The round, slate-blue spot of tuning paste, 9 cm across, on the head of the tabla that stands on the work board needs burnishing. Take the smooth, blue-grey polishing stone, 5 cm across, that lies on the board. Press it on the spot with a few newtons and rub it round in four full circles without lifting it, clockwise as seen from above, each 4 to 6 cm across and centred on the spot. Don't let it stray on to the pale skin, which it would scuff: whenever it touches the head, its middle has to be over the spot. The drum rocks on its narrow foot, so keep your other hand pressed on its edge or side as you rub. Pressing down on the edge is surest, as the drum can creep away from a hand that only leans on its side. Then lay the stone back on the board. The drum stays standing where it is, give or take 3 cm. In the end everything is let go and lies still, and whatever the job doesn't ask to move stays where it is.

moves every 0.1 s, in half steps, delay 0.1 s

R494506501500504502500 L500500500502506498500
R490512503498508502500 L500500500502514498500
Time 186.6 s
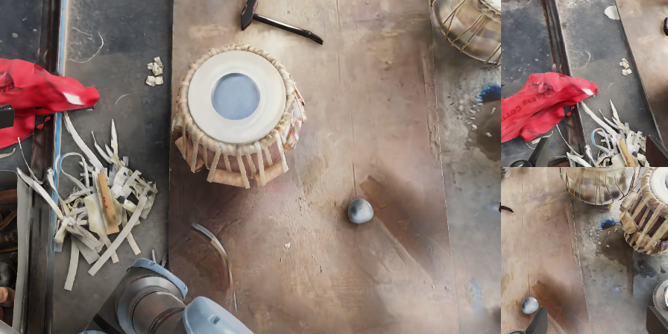C575 R608734303506587549599502485088 L391739342510589545598498482087

R479526507497518505500 L501500504505532493500
R469538508495528507500 L499498506509548491500
R455556512491542511500 L495498519514570484500
R444568516490552516500 L492498531518586481500
R430586520488564518500 L503502550521604477500
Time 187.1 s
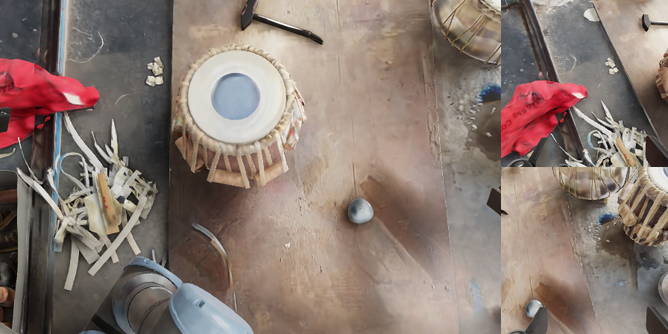C575 R605737304508588547597504477088 L391739342519588544594496467087

R420598523487572520500 L513506565523614475500
R413610526485582522500 L544510571524624472500
R409616527483588525500 L573514575526630470500
R407622525483594527500 L604518566526632468500
R407626525482598527500 L625520559526632468500
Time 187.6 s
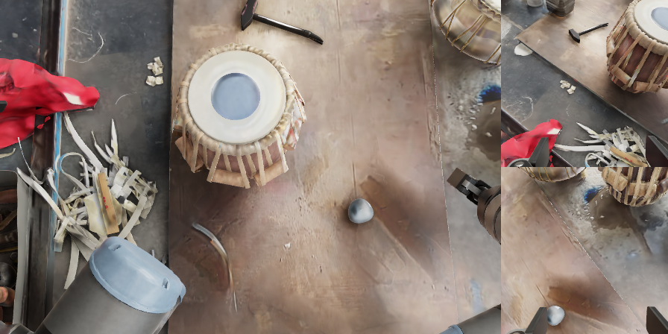C575 R594751307513592537582511443088 L394740350553579532560491421087

R407628525482600527500 L640520547524626470494
R406630523482600529500 L649520538522620471494
R408632523482600529500 L653520529521606475492
R410634523482600529500 L655520525517594477490
R414636522482596527500 L656522521514570484500
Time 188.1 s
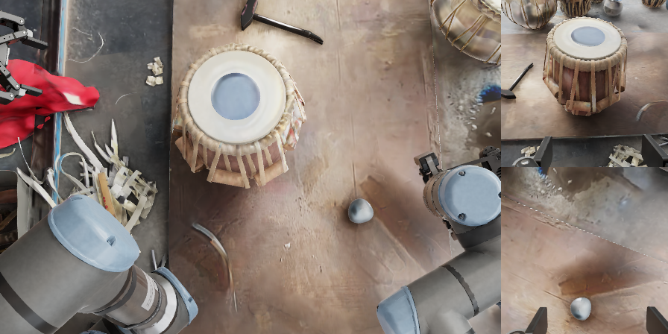C575 R578772312514597519536513408088 L416743359575566494493499400082

R418638521481592525500 L656522519511552488500
R422640521483584523500 L657522515505532493495
R428642520485578522500 L657522515503518495500
R434644517486566518500 L659522512502510498500
R440648516488558516500 L659520508
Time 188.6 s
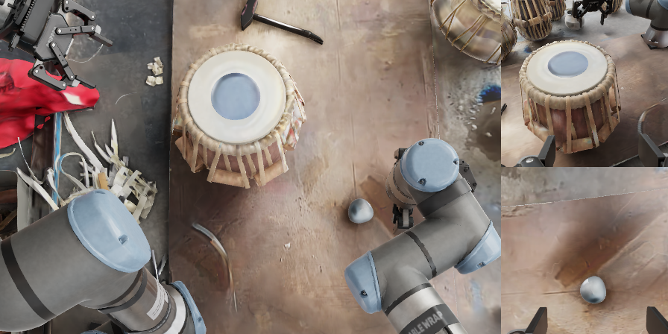C575 R566792315506600505490506401088 L439747362575562477467505406076

R451642513492544513500 L650518507
R459636510493532509500 L642518505
R471622506497520506500 L624514503500500500495
R478608505499512504500 L609512503500500500495
R486586502498506502500 L587510502500500500495
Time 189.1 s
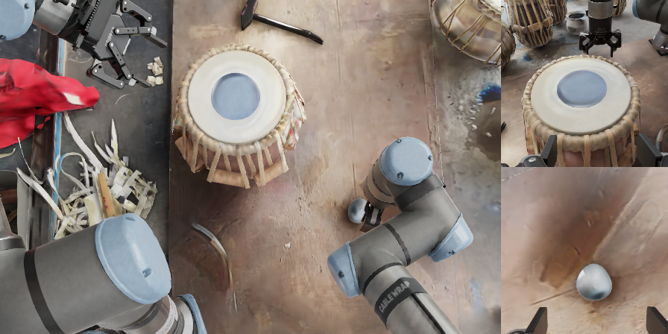C575 R559813317501600500468501405088 L461750363575562476466506406075

R492568501 L569508503
R496546501 L547504502
R498528500 L528502500
R498516500 L516500500
R500508500 L508500499
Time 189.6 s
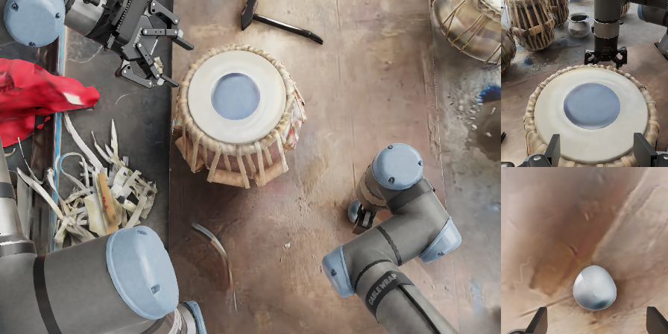C575 R557822317500600500466500406088 L470751363575562476466506406069

R500504500 L504500499
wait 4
R500510498 L508514499
R502522498 L518526496
R502542498 L529554494
R502560498 L537576491
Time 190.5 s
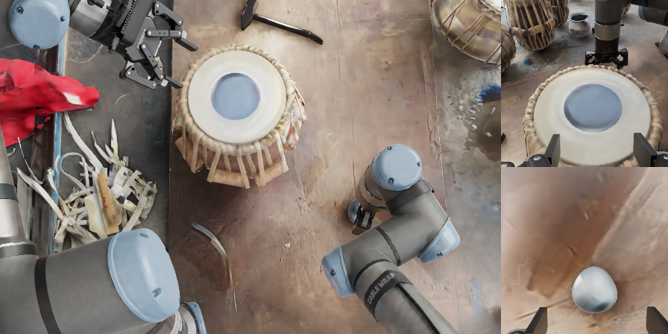C575 R557824317500600500466500406088 L472752363575562477466506406069

R502562498 L533576491
R502560498 L525570492
R502548500 L516554496
R500540500 L510540497
R500528500 L504526499
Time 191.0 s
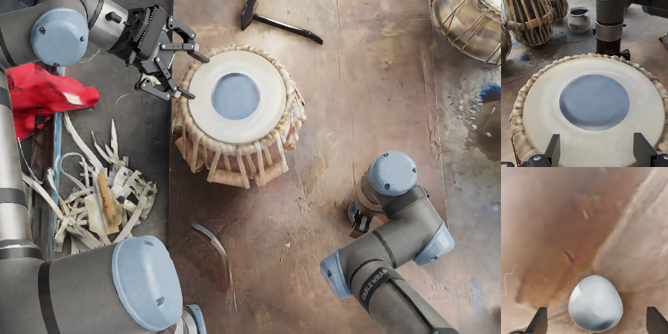C575 R558832317500600500466500406088 L476762362575562477466506406069

R500518500 L502516500
R500510500 L500508500
L500506500
hold
hold
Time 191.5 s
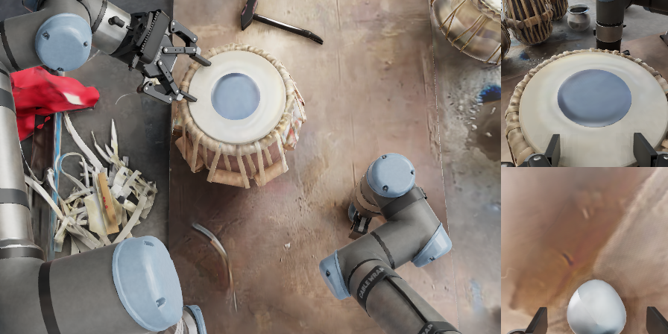C575 R558835317500600500466500406088 L477765362575562477466506406069

hold
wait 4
R500498500500500500460
R500498500500500500460
R500498500502500500460
hold
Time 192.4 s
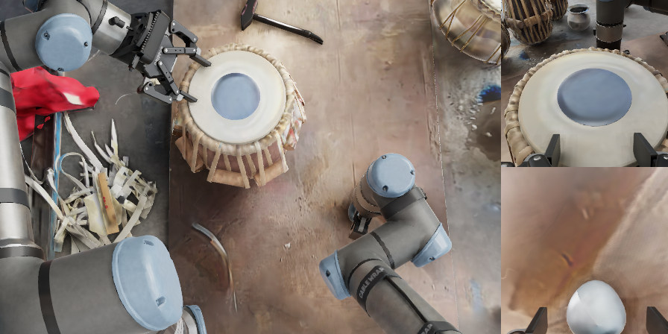C575 R558836317500600499466500406088 L477765362575562476466506406069

R500498500502500500460
R500500500500500500460
R500500500500500500460
R500500500500500500460
R500500500500500500460
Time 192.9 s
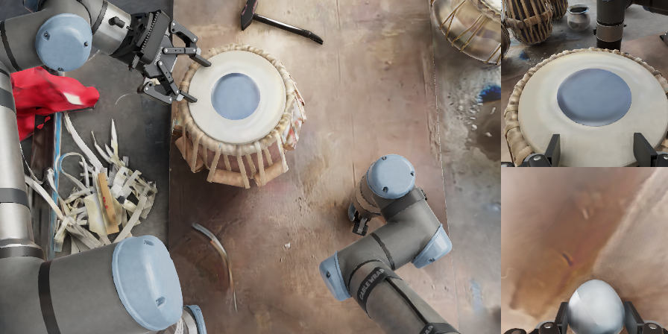C575 R558835317500600500466500406054 L477765362575562476466506406069

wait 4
R500486500
R500472500 L500502500
R498438502
R497408505
R489368508
R481336511
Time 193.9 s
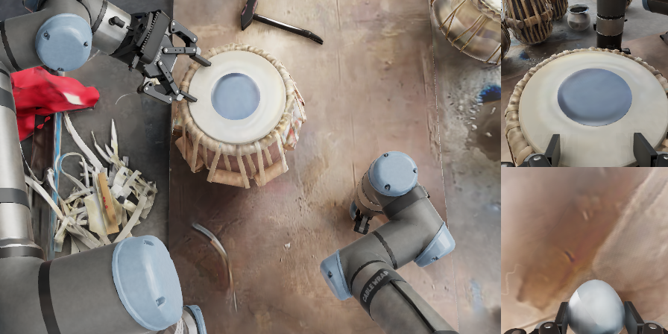C575 R558831317500600500466500406054 L477765362575562477466506406069

R470312516
R463298521
R455290526
R450286529
R444284532
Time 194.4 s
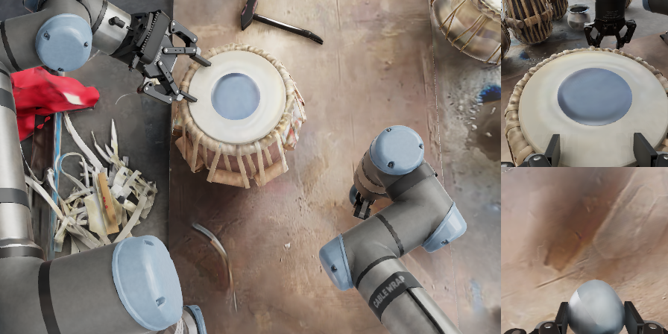C575 R553802320500600500466500406054 L477765362575562477466506406070

R440284535
R429292542502500500490
R418300552
R396324569504500499490
R378346583
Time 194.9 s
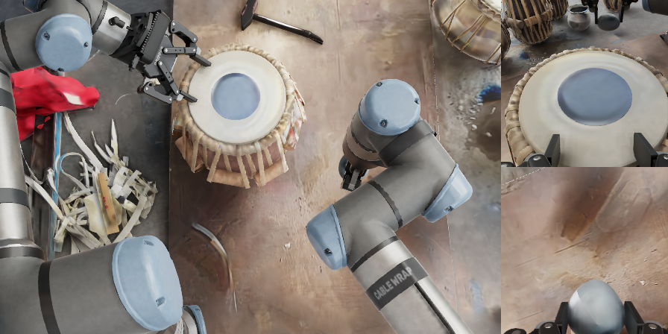C575 R543771326500600501466501406054 L477765362575562477466506406070

R358382598506500497490
R342414611
R331450620
R326478625
R326498627504500499490
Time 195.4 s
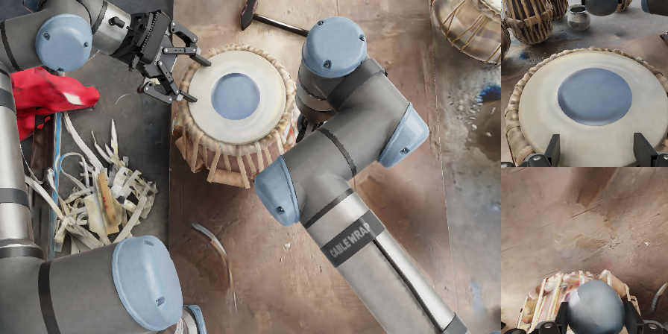C575 R525754339501600503466503406054 L477765362575562477466506406070

R329510625
R352526609
R372540594
R408548567
R440550545
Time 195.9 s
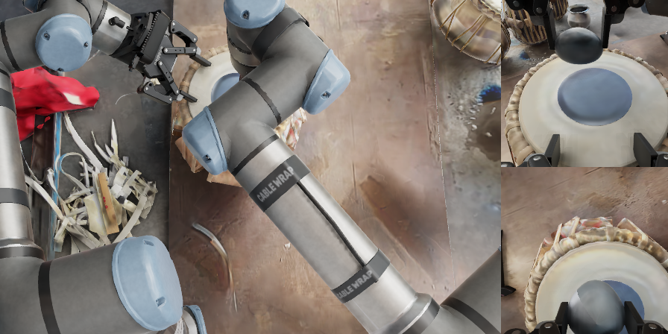C575 R498755358501600505466505406054 L477765362575562477466506406070

R465538525
R482526513
R491516507
R494510503
R496506503
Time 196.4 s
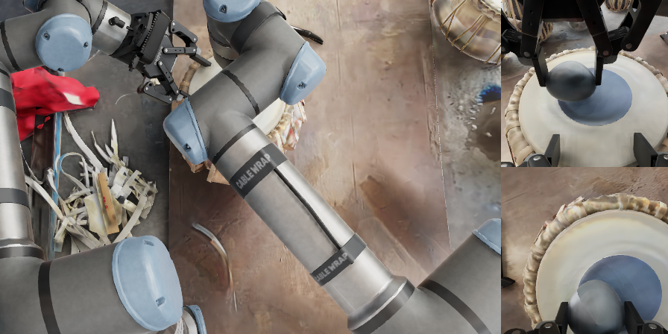C575 R493760362501600505466505406054 L477765362575562477466506406070

R498506500
R498504500
hold
hold
hold
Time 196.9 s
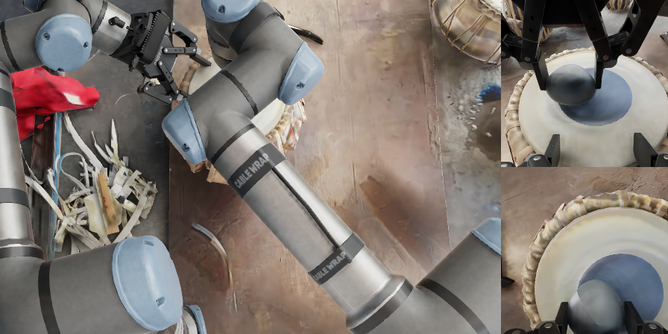C575 R492761363501600505466505406054 L477765362575562477466506406070

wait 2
R502506500 L500502500
R504512499 L500504500
R504514499 L500504500
R504514499 L500504500
R502510500 L500504500
R502504500 L500504500
R502504500 L500504500
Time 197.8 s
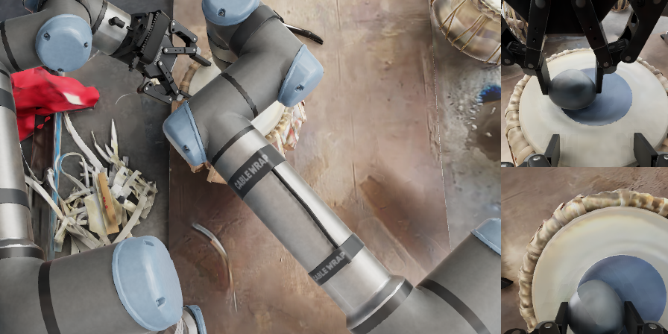C575 R492763363501600505466505406054 L477765362575562477466506406070

R502504500 L500504500
R502504500 L500504500
R502504500 L500504500
R502504500 L500504500
R502504500 L500504500
R502504500 L500504500
R502504500 L500504500
R502504500 L500504500
R502504500 L500504500
R502504500 L500504500
R502504500 L500504500
R502504500 L500504500
R502504500 L500504500
R502504500 L500504500
R502500500 L500504500
R502498500 L500504500
R502498500500500500514 L500504500
L500504500
L500504500
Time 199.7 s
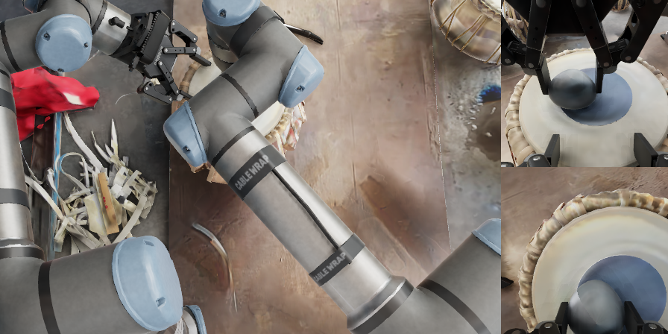C575 R492763363501600505466505406054 L477765362575562477466506406070

L500504500
L500504500
R502498502500500500487 L500504500
R502498502500500500486 L500504500
R502498500500500500486 L500504500
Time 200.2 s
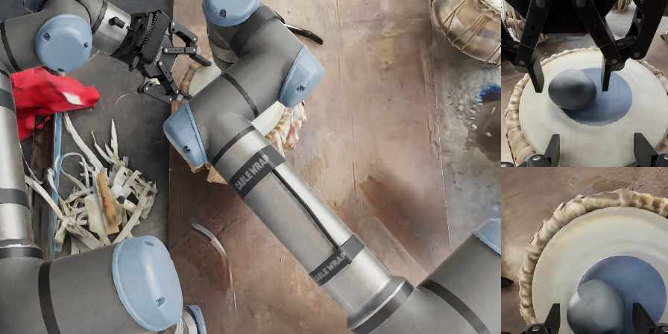C575 R492763363501600505466505406068 L477765362575562477466506406070

L500504500
R500498500500500500492 L500504500
L500504500
L500504500
L500504500
L500504500
L500504500
L500504500
L500504500
L500504500
L500504500
L500504500
L500504500
L500504500
L500504500
L500504500
L500504500
L500504500
L500504500
L500504500
L500504500
L500504500
R511502494 L500504500
R521502489 L500504500
R532502483 L500504500
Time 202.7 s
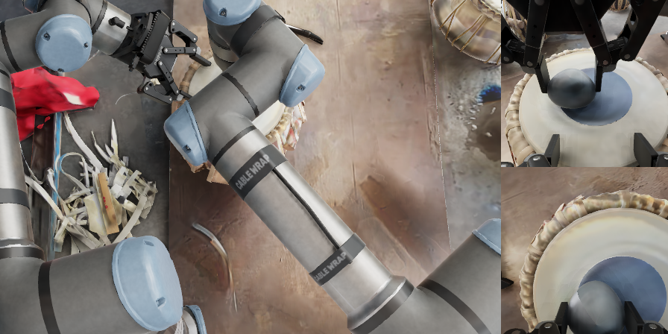C575 R493762362501600505466505406054 L477765362575562477466506406070

R534502481 L500504500
R529502474 L500504500
R524502466 L500504500
R517504459 L500504500
R512504458 L500504500
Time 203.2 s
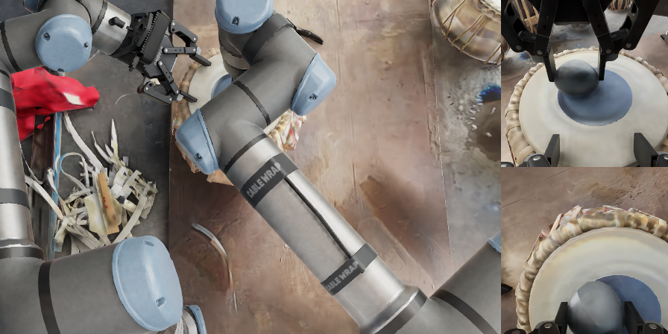C575 R497763360501600505466505406054 L477765362575562477466506406070

R500504456 L500504500
R490504457 L500504500
R480504458 L500504500
R476504461 L500504500
R470504470 L500504500
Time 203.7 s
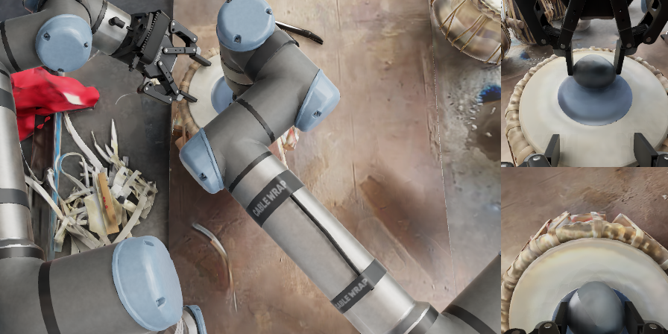C575 R497763354501600505466505406054 L477765362575562477466506406070

R462504477 L500504500
R458504486 L500504500
R456504490 L500504500
R458504504 L500504500
R459502514 L500504500
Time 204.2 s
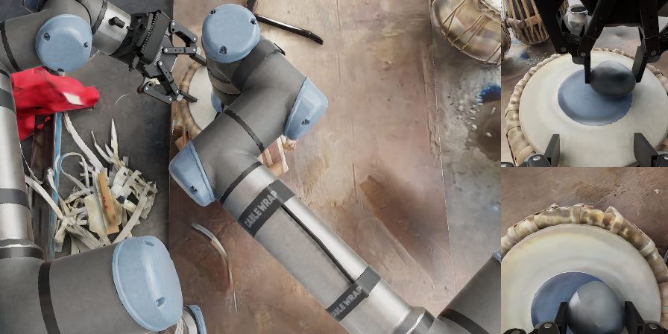C575 R492763350501600505466505406054 L477765362575562477466506406070

R461502522 L500504500
R463502525 L500504500
R474502532 L500504500
R483500537 L500504500
R490500544 L500504500
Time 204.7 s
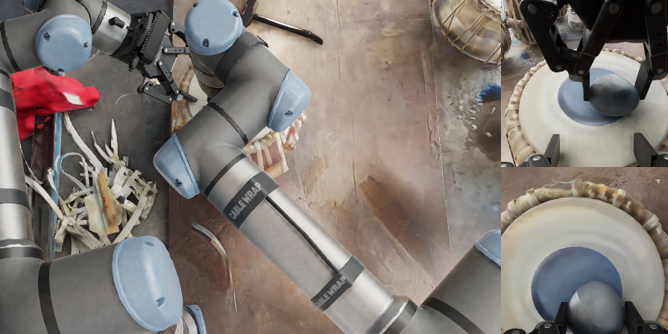C575 R486763353501600505466505406054 L477765362575562477466506406070

R496500543 L500504500
R508500541 L500504500
R519500538 L500504498
R527500537 L500504498
R531500532 L500504498
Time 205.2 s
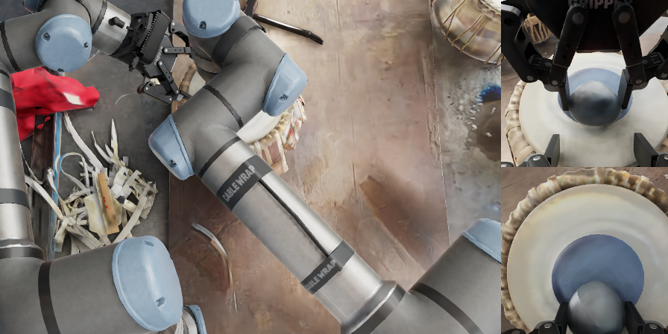C575 R486763359501600505466505406054 L477765362575562477466506406070

R538500523 L500504500
R540500515 L500504500
R545500506 L500504500
R546500500 L500504500
R545502490 L500504500
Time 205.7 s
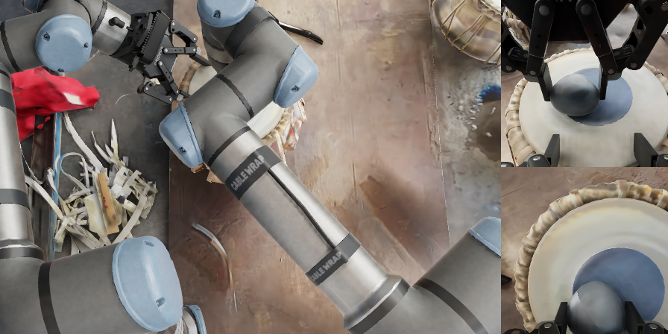C575 R491763362501600505466505406055 L477765362575562477466506406070

R539502478 L500504500
R536502471 L500504500
R532502467 L500504500
R521502463 L500504500
R512502458 L500504500
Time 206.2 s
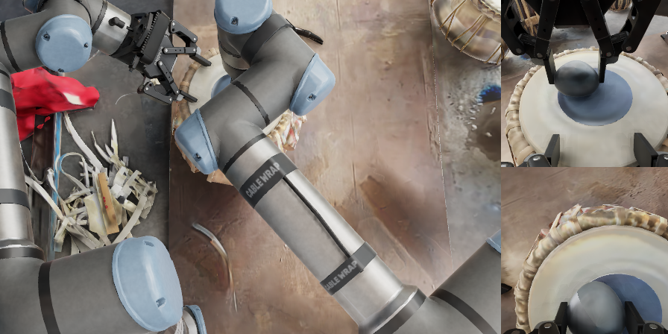C575 R496763360501600505466505406055 L477765362575562477466506406070

R502502455 L500504500
R496502454 L500504500
R486502459 L500504500
R477502463 L500504500
R467504468 L500504500
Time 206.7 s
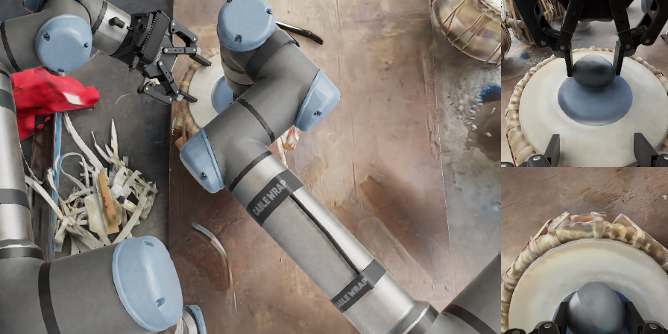C575 R497764354501600505466505406054 L477765362575562477466506406070

R466502472 L500504500
R461502483 L500504500
R458502492 L500504500
R500500500 L500504500
L500504500
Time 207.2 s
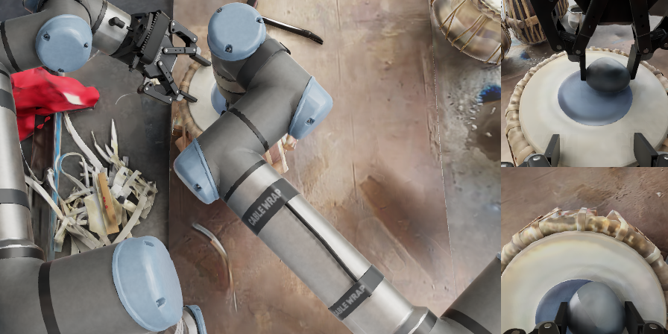C575 R494764351501600505466505406054 L477765362575562477466506406070

R508500501 L500504500
R510500501 L500504500
R508500499 L500504500
R504500499 L500504500
L500504500
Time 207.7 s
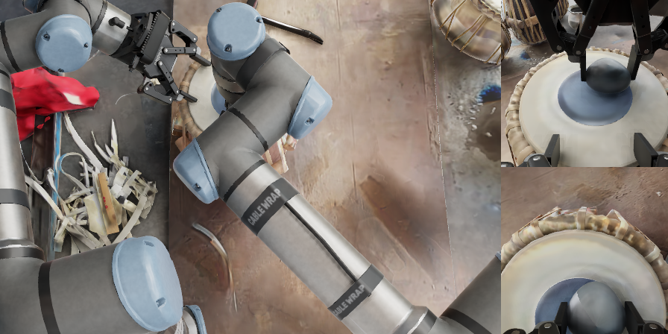C575 R494764351501600505466505406054 L477765362575562477466506406070

L500504500
L500504500
L500504500
R495496497500500500460 L500504500
R493492493500500500460 L500504500
R493492493500502500460 L500504500
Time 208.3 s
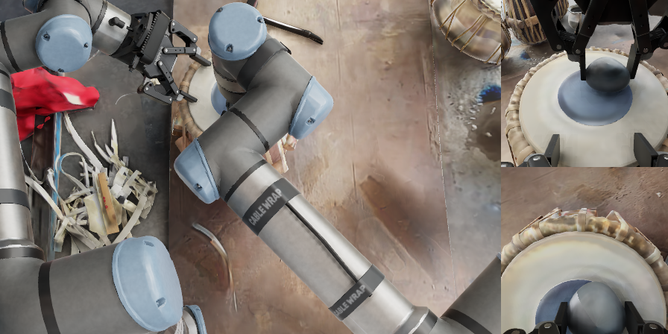C575 R494764351501600505466505406054 L477765362575562477466506406070

R493492495 L500504500
R496494499 L500504500
R498494500 L500504500
R498496500 L500504500
R498496500 L500504500
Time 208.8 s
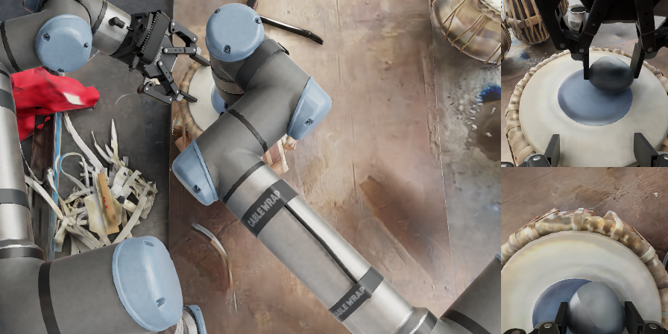C575 R494763350501600504465505406054 L477765362575562477466506406070

L500504500
L500504500
L500504500
L500504500
L500504500
L500504500
L500504500
L500504500
L500504500
R496504501
R494508501 L500502500
R494510501
R494514501
R496514501
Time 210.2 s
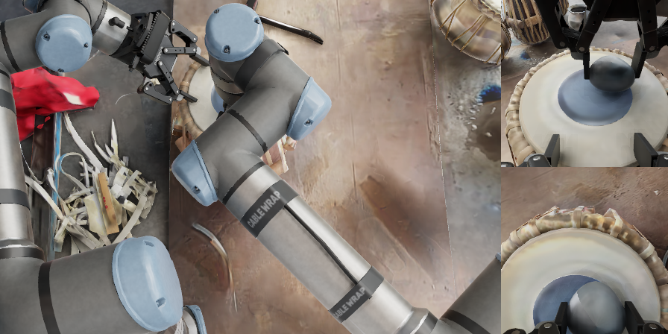C575 R493763350501600505465505406054 L477765362575562477466506406070

R498512500
R500510500
R500508500
R500506498
R500504498
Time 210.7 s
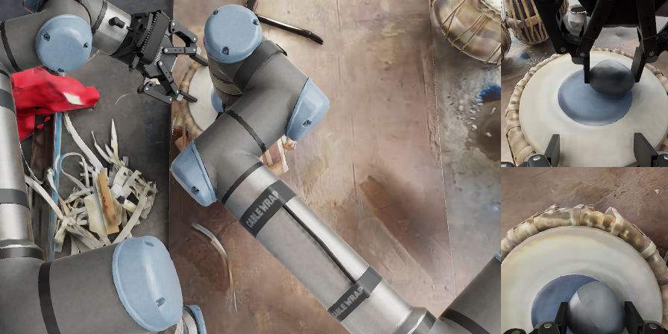C575 R493764350501600505465505406054 L477765362575562477466506406070

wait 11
R500500498
R500498498
R500498498498498498514
hold
hold
hold
hold
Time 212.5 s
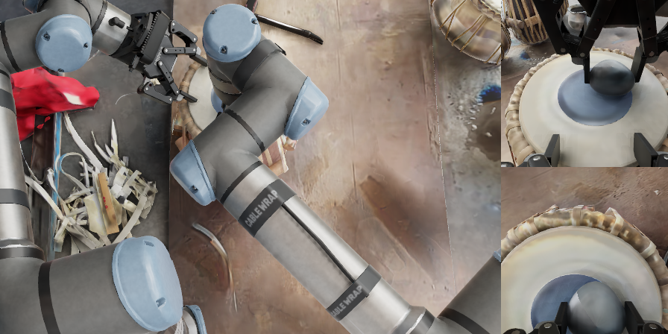C575 R493764350501600504466505406061 L477765362575562477466506406070

R500498500500500500487
R500498502500500500486
R500498502500500500486
hold
R500500500500500500492
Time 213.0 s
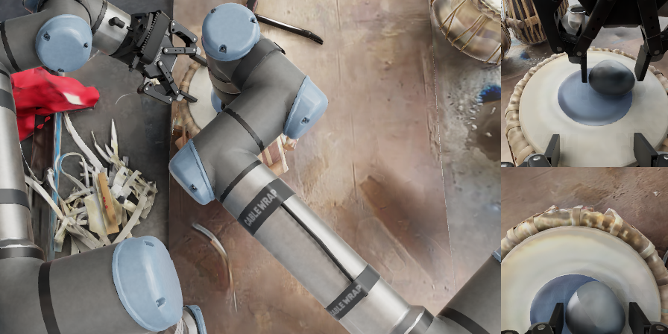C575 R493764350502600504466504406062 L477765362575562477466506406070

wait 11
R488500502
R476502503
R467502507
R460502505
R464502515
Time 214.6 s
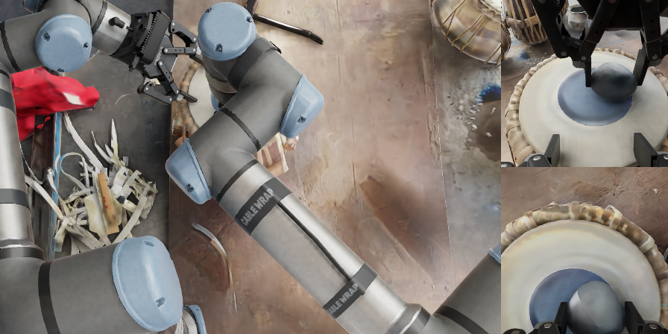C575 R491764351501600504466504406055 L477765362575562477466506406070

R467502525
R470502532
R475502536
R500500500
hold
